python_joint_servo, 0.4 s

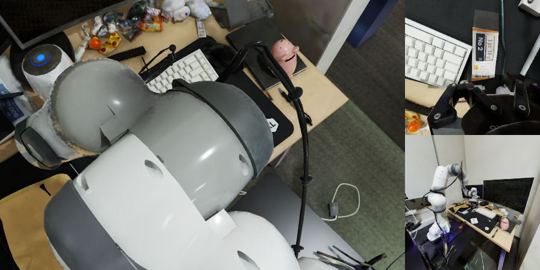R joints -6 24 2 -124 -1 149 -15, 567 -33 56, 1 2 -100, -20 98 2, 70. Camera 125 12 936, 25 -25 -93, -71 -71 0
arm.servo_j([-0.108, 0.418, 0.041, -2.162, -0.025, 2.607, -0.265])
arm.gripper.move(0.070)

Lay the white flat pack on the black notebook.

arm.servo_j([-0.102, 0.457, 0.037, -2.122, -0.062, 2.598, -0.214])
